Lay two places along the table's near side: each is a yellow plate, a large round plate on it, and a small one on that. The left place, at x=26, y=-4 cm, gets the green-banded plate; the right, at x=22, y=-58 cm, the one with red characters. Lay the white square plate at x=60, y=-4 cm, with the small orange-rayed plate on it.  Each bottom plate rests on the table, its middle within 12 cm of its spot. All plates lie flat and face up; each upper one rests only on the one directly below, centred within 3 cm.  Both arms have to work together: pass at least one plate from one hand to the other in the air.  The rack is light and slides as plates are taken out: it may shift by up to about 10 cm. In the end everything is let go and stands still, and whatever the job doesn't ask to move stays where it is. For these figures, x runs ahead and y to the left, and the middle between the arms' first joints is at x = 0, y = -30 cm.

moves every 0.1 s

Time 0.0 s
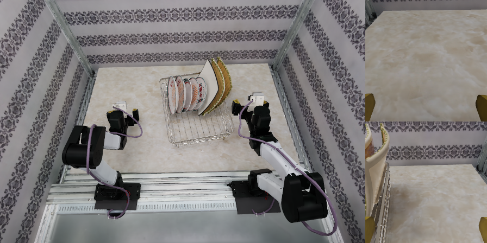C559 R573684390502524597600500497093 L422714398485539591599507513093

R496501497498500500500
R493502493496499500500
R485503484490498499500
R477500477486498499500
R468498467480498499494
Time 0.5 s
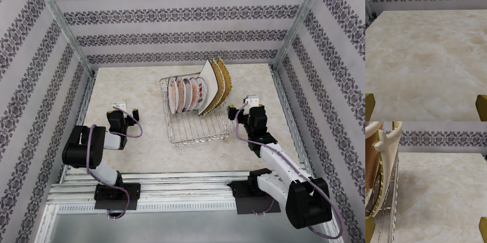C559 R566687385497536593600499504092 L422714398485539591599507513093

R464500461475498499494
R462508451468499497490
R463517444463500495493
R464522440460501493491
R466524438459502492494
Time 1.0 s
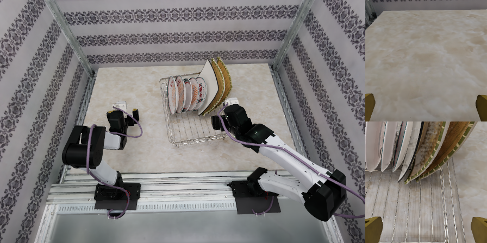C559 R540687366485571569598501520076 L422714398485539591599507513093

R471526439460503491500
R475524442463504491500
R483525452470504493500
R487529461476503495500
R495538475483503497500
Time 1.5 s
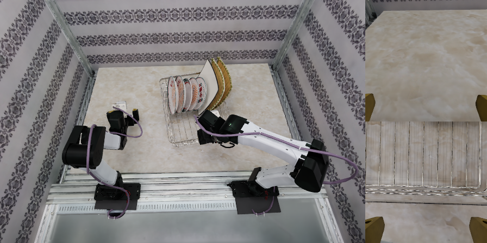C559 R529697352492590542598499521076 L422714398485539591599507513093

R498542485489503498500
R500543497494503499500
R497538507497502500500
R493523519
R492513526
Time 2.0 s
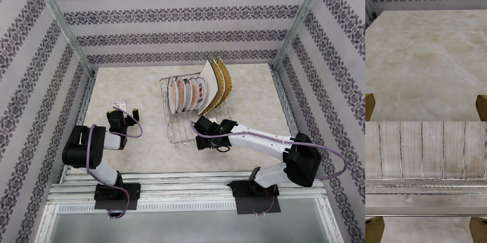C559 R529711352495594535598499517076 L422714398485539591599507513093

R493506528
R492502527
R490496534503499501500
R487491540506499503500
R486489543508499503500
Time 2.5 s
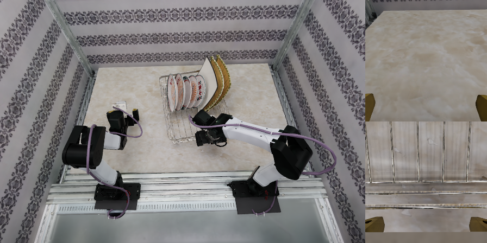C559 R529715357497596528598498518076 L422714398485539591599507513093

R487488543508499503500
R486488544509499504500
R486488544509499504500
R486488543509500504500
R485487543509500504500
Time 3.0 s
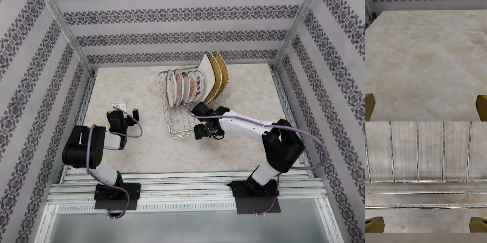C559 R527715365497596527598498518076 L422714398485539591599507513093

R486484538509500504500
R488481533509499504500
R491470525509499503500
R492461519508499503500
R496447520509501503500
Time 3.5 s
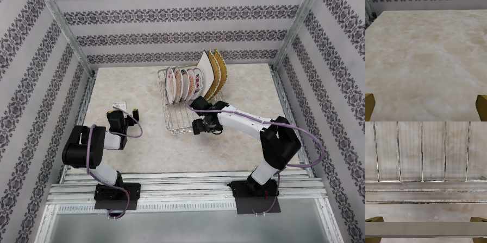C559 R526711369496596527598499518076 L422714398485539591599507513093

R500437522511502504500
R507431534515504505485
R514427545518507507485
R521426558522510508470
R526434556519510507478
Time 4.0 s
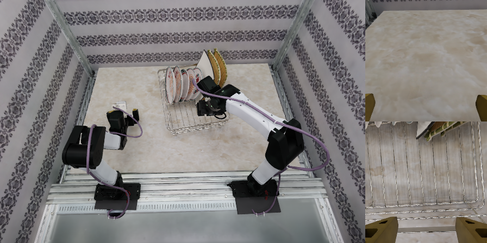C559 R528689383489590541599507510045 L422714398485539591599507513093

R528441555518510506472
R526442556518510506483
R521450552516509506491
R516459549514507505500
R511472538510505503500
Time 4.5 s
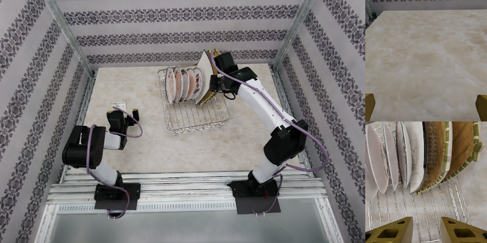C559 R538669403489579561599516496023 L422714398485539591599507513093

R507479529508503502500
R502486518505501501500
R500489512504500501500
R499492509503499501500
R500493508503499500500
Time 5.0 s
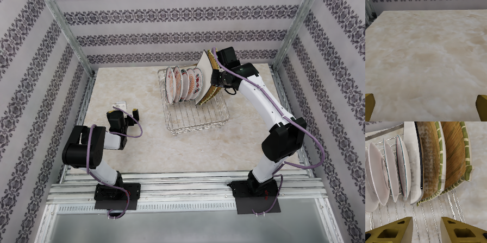C559 R538668406489577562598517495023 L422714398485539591599507513093

R500493508503499500500
R499493508503499500500
R499494507
R499496505
R499498503
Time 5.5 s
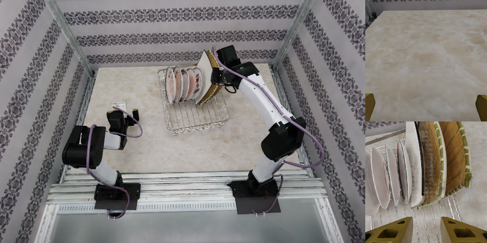C559 R538666408489576564598517496023 L422714398485539591599507513093

hold
hold
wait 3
R498502503
R497505506
R495511512
